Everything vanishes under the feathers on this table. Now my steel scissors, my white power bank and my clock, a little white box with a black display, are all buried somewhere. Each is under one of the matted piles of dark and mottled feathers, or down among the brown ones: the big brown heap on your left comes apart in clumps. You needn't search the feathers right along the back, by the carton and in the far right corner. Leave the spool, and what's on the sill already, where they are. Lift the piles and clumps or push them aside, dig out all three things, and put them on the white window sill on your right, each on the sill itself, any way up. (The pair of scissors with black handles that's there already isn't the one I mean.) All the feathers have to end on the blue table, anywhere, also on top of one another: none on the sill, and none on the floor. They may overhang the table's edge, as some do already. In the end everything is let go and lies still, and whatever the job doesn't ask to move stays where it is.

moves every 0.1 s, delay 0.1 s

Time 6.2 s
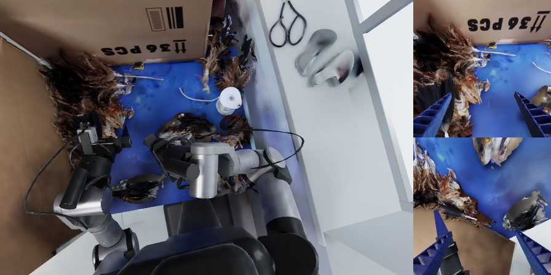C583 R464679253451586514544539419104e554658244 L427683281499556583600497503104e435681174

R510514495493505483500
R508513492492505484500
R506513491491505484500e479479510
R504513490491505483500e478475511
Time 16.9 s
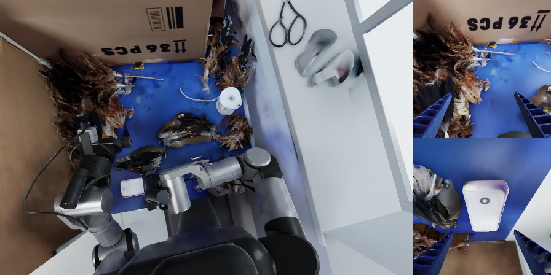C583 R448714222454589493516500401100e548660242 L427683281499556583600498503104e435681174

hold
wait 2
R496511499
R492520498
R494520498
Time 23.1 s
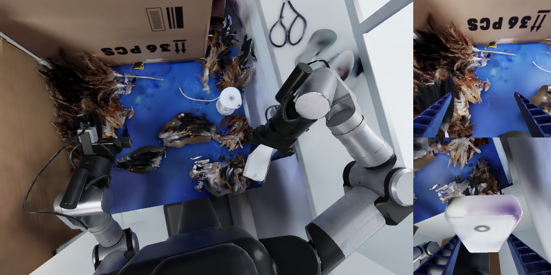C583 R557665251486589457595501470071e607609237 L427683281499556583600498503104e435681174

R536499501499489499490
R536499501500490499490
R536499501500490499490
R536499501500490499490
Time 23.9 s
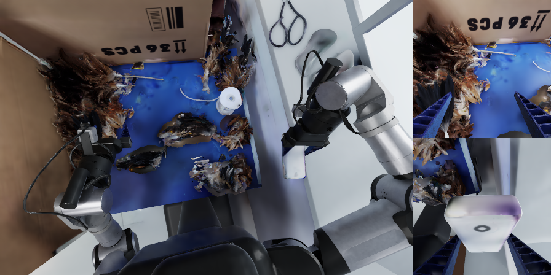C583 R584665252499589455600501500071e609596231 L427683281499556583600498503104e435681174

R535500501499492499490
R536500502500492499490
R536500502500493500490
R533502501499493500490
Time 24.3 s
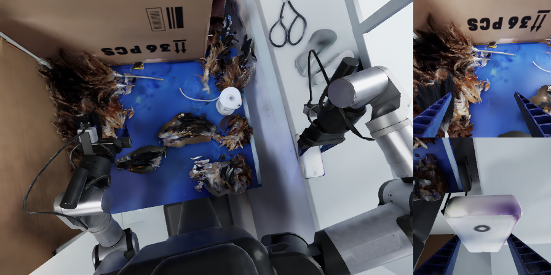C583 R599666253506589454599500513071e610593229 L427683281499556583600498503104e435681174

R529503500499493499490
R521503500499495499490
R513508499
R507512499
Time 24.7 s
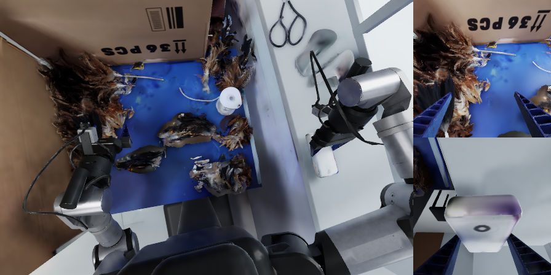C583 R611667254510589455597500523071e610593228 L427683281499556583600498503104e435681174

R505512498499499500490
R504509499
R504507499
R503506499
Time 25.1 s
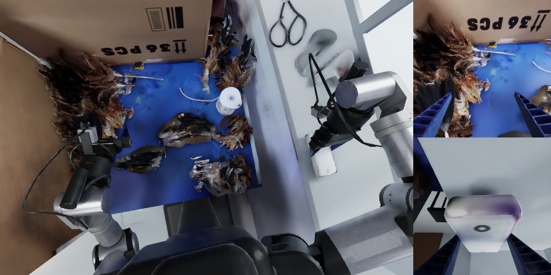C583 R612671254510589455597501524071e610594229 L427683281499556583600498503104e435681174

R502506499
R501504499
R501504498
R501504498
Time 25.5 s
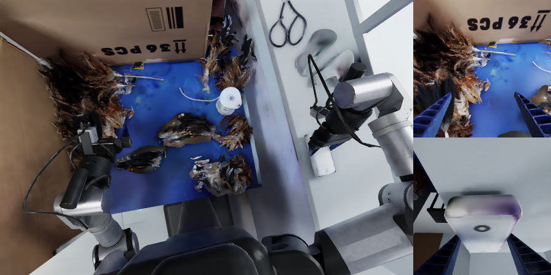C583 R613674254510589455597501523071e610595229 L427683281499556583600498503104e435681174

R501504498
R500503499499499499530
R500502499499499499530
R500501499500499500525
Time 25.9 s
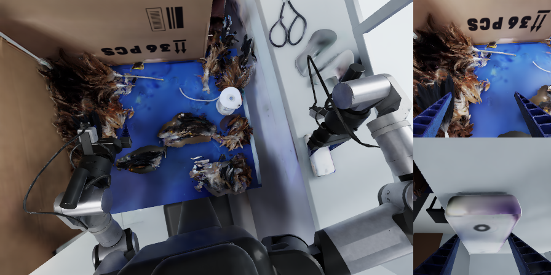C583 R613675254511589455597500524084e610595229 L427683281499556583600498503104e435681174

R501501498500500500507
R501500498
hold
hold
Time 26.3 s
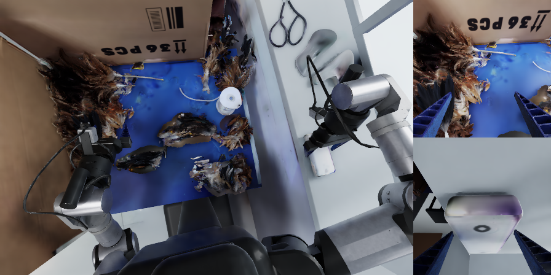C583 R613675254511589455597500524100e611595228 L427683281499556583600498503104e435681174

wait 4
R496480507507500502500
R492459515515500504500
R481466518517506503500
R472484514514512501500
R467496511511513500500
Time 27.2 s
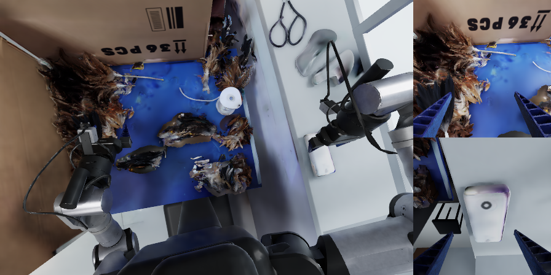C583 R610664258507595469598499519100e613591222 L427683281499556583600498503104e435681174

R466500510511513500500
R465502510511513501500
R465501509510514501500
R465502508510514500500
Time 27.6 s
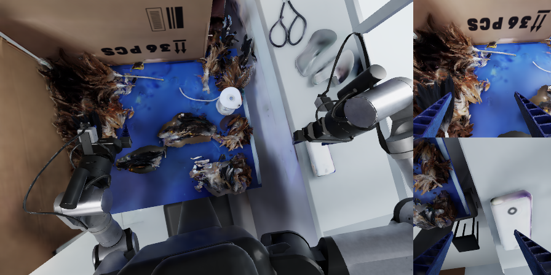C583 R595664262502599485600497494100e614589218 L427683281499556583600498503104e435681174

R465503507511514500500
R465506503509514500500
R465508500507514500500
R466510496505513499500
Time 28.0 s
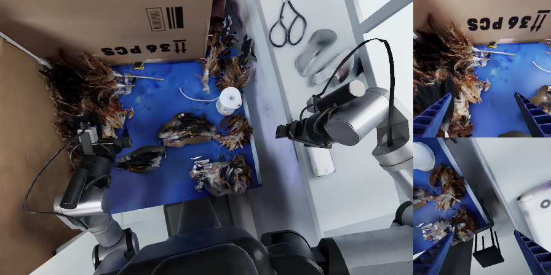C583 R581666265501600498595499470100e615589217 L427683281499556583600498503104e435681174

R467512493502513499500
R468514491501513499500
R469515490501513499500
R469516488501512499500
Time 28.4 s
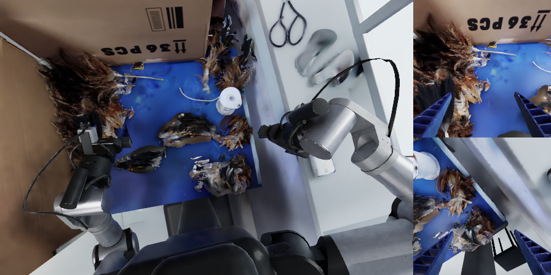C583 R568672262503600501586498450100e613589221 L427683281499556583600498503104e435681174

R470516488501512498500
R470516487501513498500
R470516487501513499500
R470516487501512499500
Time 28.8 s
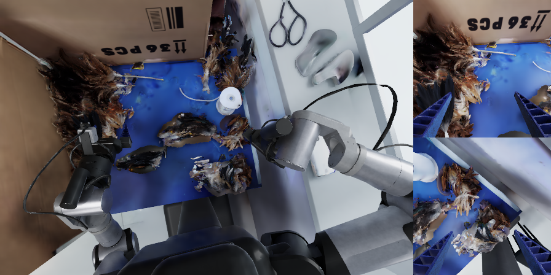C583 R557677258505600502575497434100e610591228 L427683281499556583600498503104e435681174

R471517487501512499500
R471517486501513499500
R471516486500513499500
R471516485500513499500
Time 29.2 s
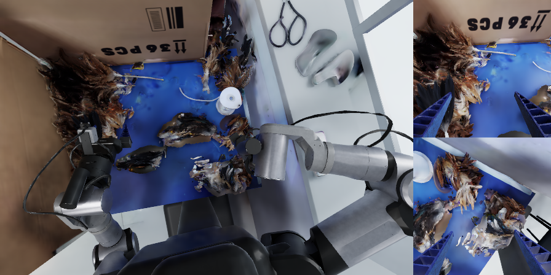C583 R544685253508600503558498418100e602594239 L427683281499556583600498503104e435681174

R472517484501513499500
R474517481501513499495e474519524
R475517480500513499495e472521522
R475516480500513499490
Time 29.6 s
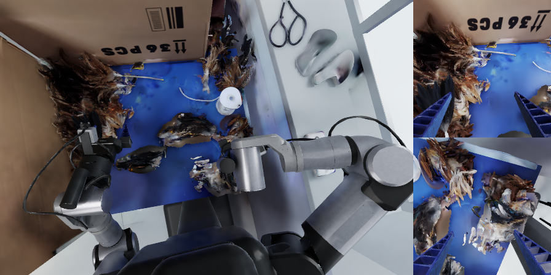C583 R533692246510599502538498408098e591600249 L427683281499556583600498503104e435681174

R476516480501513499492
R486510486500507499495
R489509487500505499492
R487510487501509499493
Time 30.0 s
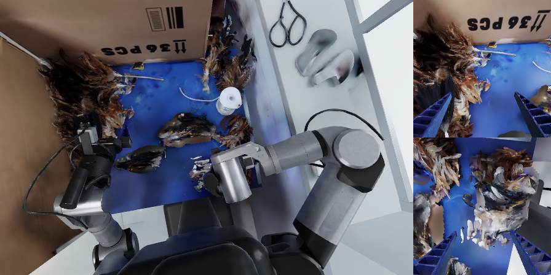C583 R525697240512599501523499403088e581606256 L427683281499556583600498503104e435681174

R487510485500508499500
R493506491500504499500
R494505494500503499493
R493506494500504500493
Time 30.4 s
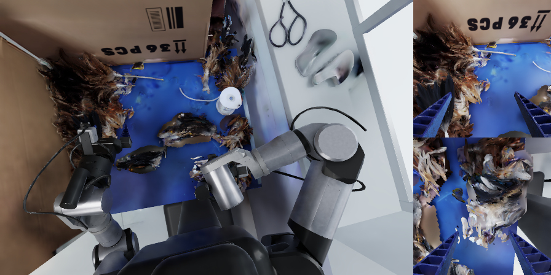C583 R521700235513599501514499401081e574609258 L427683281499556583600498503104e435681174

R493506493500504500500
R494504494500503500500
R495503496500502500500
R496503497500503499500e494509501
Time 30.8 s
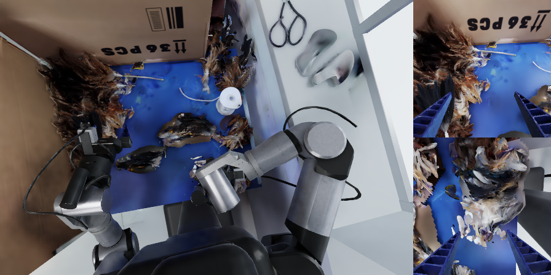C583 R519702233513599500509499400076e571612259 L427683281499556583600498503104e435681174

R496503497e493509501
R494503496500502500500
R495503497501503500500
R497502498
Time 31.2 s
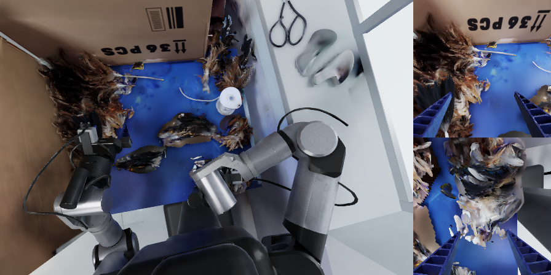C583 R517703232514599500504500400076e568614260 L427683281499556583600498503104e435681174

hold
hold
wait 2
R502511495500498505500
R505520492499496508500
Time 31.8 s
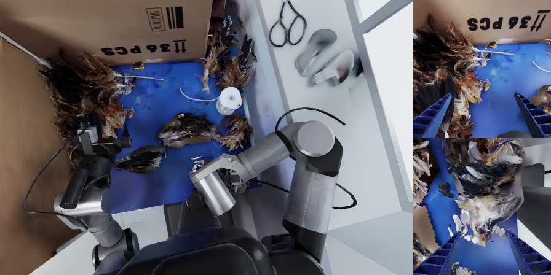C583 R516704232513599501504501400076e568616260 L427683281499556583600498503104e435681174

R509519488498496506500
R505516493499498503500
R502514495
R501512498
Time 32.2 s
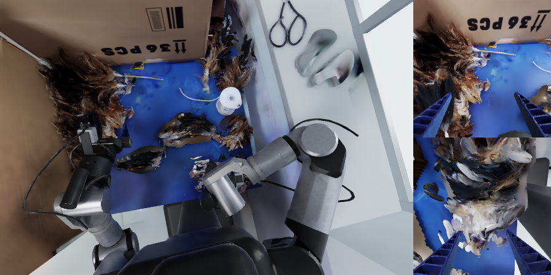C583 R518711229506600501508500400076e574620258 L427683281499556583600498503104e435681174

R500510499
R500509499e503510497
R500507499e503509497
R500505499
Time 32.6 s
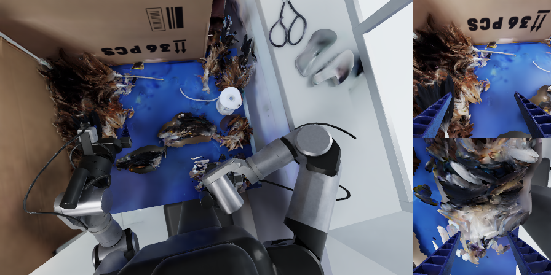C583 R518716228506600500508500400076e574624257 L427683281499556583600498503104e435681174

R499503500
R500504500
R499505500
R500505499
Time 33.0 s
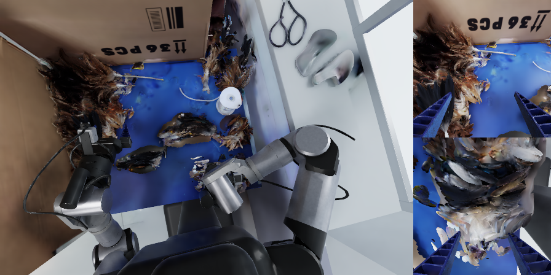C583 R518717228506600500508500400076e574625257 L427683281499556583600498503104e435681174

R500503499500500501460
R500501500500500501460
R501500499499500500460
R501500498499500500460
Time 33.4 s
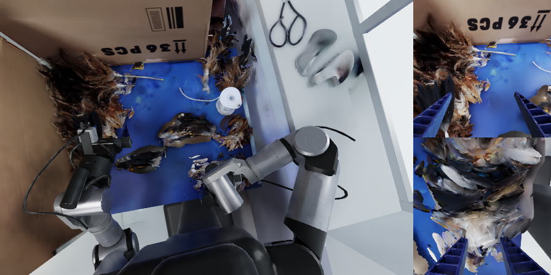C583 R518718229505600501508501400048e575626257 L427683281499556583600498503104e435681174

R501500499500500500460
R501500499500500500460
R500500499
hold
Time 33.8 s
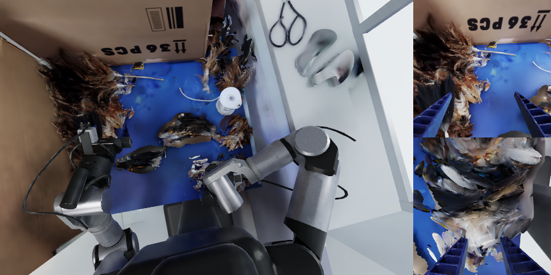C583 R518718228505600501508500400048e574626257 L427683281499556583600498503104e435681174

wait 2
R490487499
R481473499
R468479502
R464493501501500502490
R464499500e471514501
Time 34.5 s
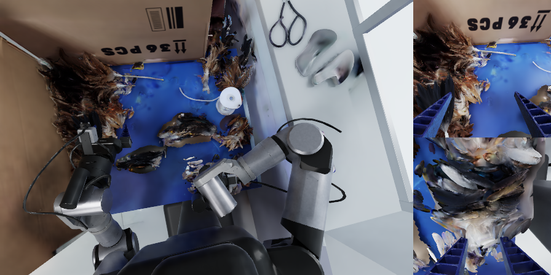C583 R510712227505600500508499400048e567624259 L427683281499556583600498503104e435681174

R464499501501501502490e472514500
R464500499
R465500500
R464500501500501501490
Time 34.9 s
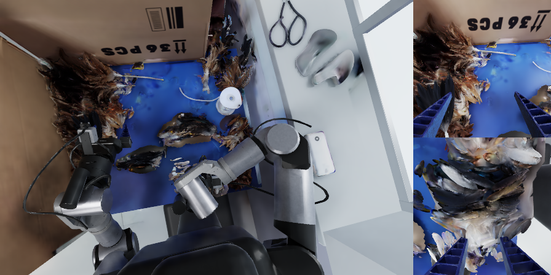C583 R498712226504600500507499400048e556629259 L427683281499556583600498503104e435681174

R464500500
R465502500501501502490e473512493
R465504499e475514491
R466507497
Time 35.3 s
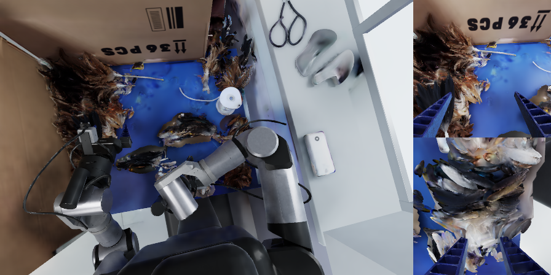C583 R483713226503600500506500400048e542632257 L427683281499556583600498503104e435681174

R466509498500501502490
R469512499
R475513498
R483511498
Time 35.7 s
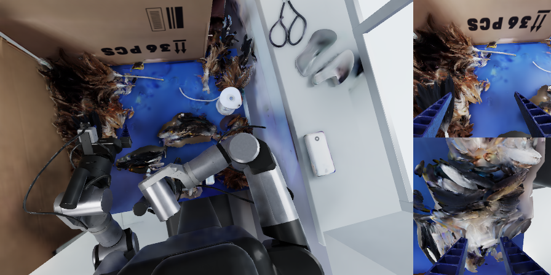C583 R470717224501600499506499400048e533636253 L427683281499556583600498503104e435681174

R490512500
R494513501
R496512500
R497510500
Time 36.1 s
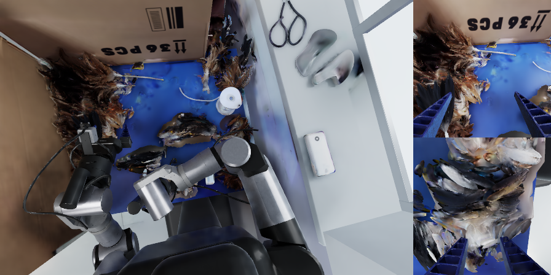C583 R466722224501600500505499400048e529638251 L427683281499556583600498503104e435681174

R497508501
R497506501
R497505500
R498504500
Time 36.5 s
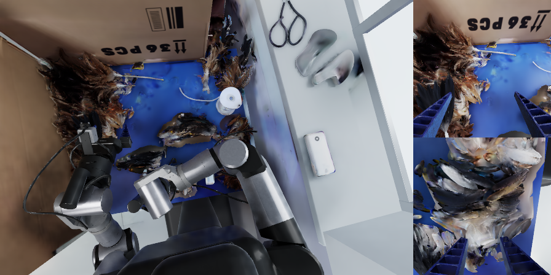C583 R466725224501600500505499400048e528640250 L427683281499556583600498503104e435681174

R499504501
R499505501
R499504501
R498502500500501501529
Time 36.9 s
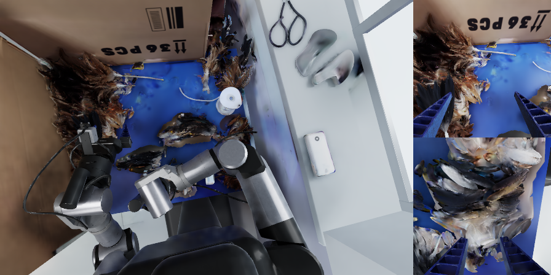C583 R466727224501600500505499400048e528641250 L427683281499556583600498503104e435681174

R498500501500501501529
R499500501500500500524
R499500501501500500506
R498499501
